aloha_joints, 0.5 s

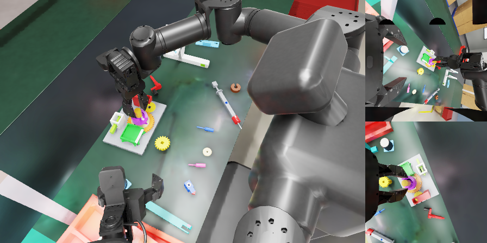R joints -76 -24 84 -73 -162 20 -82, 497 -65 104, -2 0 -100, -31 -95 1, 40. L joints -76 100 -87 -145 73 34 -10, 336 176 191, 40 -57 -71, -82 -57 0, 108. Camera 101 321 886, 25 -46 -85, -88 -47 0
[-1.330, 1.749, -1.512, -2.537, 1.268, 0.590, -0.173, 1.00, -1.334, -0.421, 1.466, -1.276, -2.826, 0.351, -1.434, 0.37]

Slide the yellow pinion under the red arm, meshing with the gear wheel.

[-1.330, 1.749, -1.512, -2.537, 1.268, 0.590, -0.173, 1.00, -1.387, -0.435, 1.491, -1.301, -2.875, 0.336, -1.442, 0.38]
